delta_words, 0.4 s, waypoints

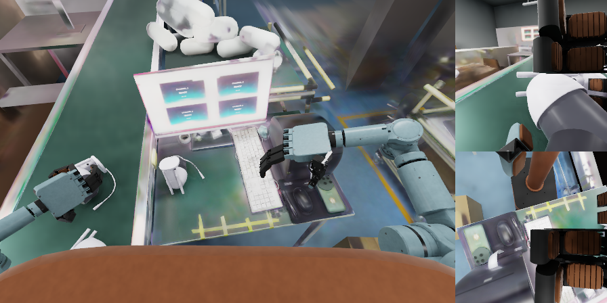R 191 545 339, 23 96 -19, 79 -29 -54, 121, tips -78 -50 122, -114 -186 107, -89 -198 103, -14 -81 61, 6 -92 53. L -542 661 374, -74 44 50, 49 -16 86, 105, tips -78 61 116, -101 178 110, -76 189 107, -12 83 61, 8 92 53. Base. Camera 829, -1 79 62, 100 1 0

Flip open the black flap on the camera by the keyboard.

R open 2t500499500m500500500r500500500l500500500 L left 4 down 5 away 2 tipaway 0 open 2t500501500i500500500m500500500r500500500l500500500 B500500500
